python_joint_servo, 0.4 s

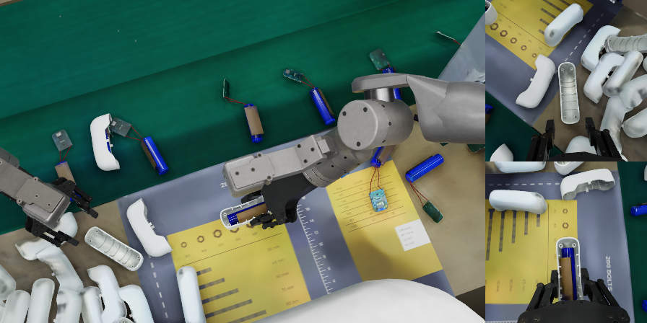R joints 76 51 -119 -104 44 13 24, 300 -61 66, -3 60 -80, 100 4 -1, 28. L joints -82 37 124 -61 -36 -40 -71, 358 190 68, -47 -40 -79, -65 76 0, 42. Camera 124 15 889, 29 -10 -95, -32 -95 0
right.servo_j([1.322, 0.887, -2.069, -1.816, 0.767, 0.228, 0.427])
right.gripper.move(0.028)
left.servo_j([-1.427, 0.643, 2.157, -1.073, -0.628, -0.706, -1.246])
left.gripper.move(0.042)

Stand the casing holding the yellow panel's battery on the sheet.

right.servo_j([1.354, 0.742, -2.067, -1.713, 0.561, 0.055, 0.712])
right.gripper.move(0.000)
left.servo_j([-1.459, 0.625, 2.231, -1.072, -0.660, -0.723, -1.213])
